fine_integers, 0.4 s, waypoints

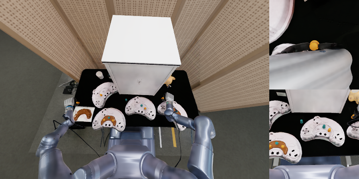R 461 -348 59, 6 36 -93, 88 -47 -13, 17, tips 6 102 105, -7 121 136, -14 88 86, -30 82 72, -47 87 67. L 414 594 17, 11 -13 -98, 78 63 0, 33, tips -14 105 115, -4 132 140, 8 84 88, 24 83 75, 41 91 65. Camera 222 -24 901, 37 -1 -93, 0 -100 2
46103,-34763,5869,-24446,-14285,-3407,1686,636,10189,10512,-660,12099,13642,-1369,8822,8575,-2954,8200,7249,-4696,8731,6651,41413,59420,1693,12816,26889,-1066,3260,-1359,10518,11527,-421,13217,13985,833,8412,8838,2379,8349,7478,4089,9097,6507

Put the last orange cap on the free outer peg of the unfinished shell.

40819,-22551,8230,-20382,-19294,-2294,0,636,10189,10515,-659,12073,13631,-1369,8822,8575,-2954,8200,7249,-4697,8731,6656,41416,59424,1685,12800,26888,-1067,3927,-1362,10557,11449,-421,13218,13985,833,8412,8837,2379,8349,7478,4091,9097,6510
